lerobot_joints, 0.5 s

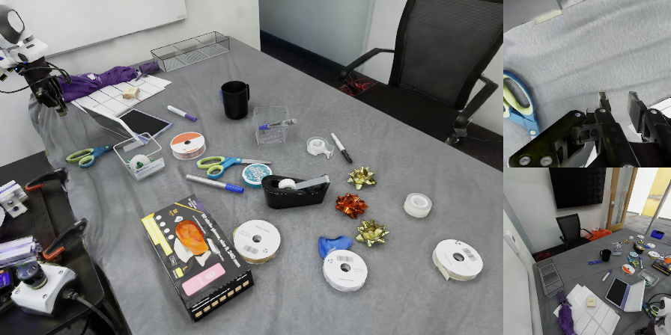R joints 59 13 -6 -147 -20 158 93, 273 342 92, 10 -10 -99, 39 92 -6, 25. Camera 265 -724 608, 40 62 -67, 81 -58 -5
{"j1.pos": 59.3, "j2.pos": 12.6, "j3.pos": -6.4, "j4.pos": -147.2, "j5.pos": -19.8, "j6.pos": 157.6, "j7.pos": 93.1, "grip.pos": 28}

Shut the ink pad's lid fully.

{"j1.pos": 46.4, "j2.pos": 3.5, "j3.pos": -3.4, "j4.pos": -161.1, "j5.pos": -1.8, "j6.pos": 164.7, "j7.pos": 63.1, "grip.pos": 23}
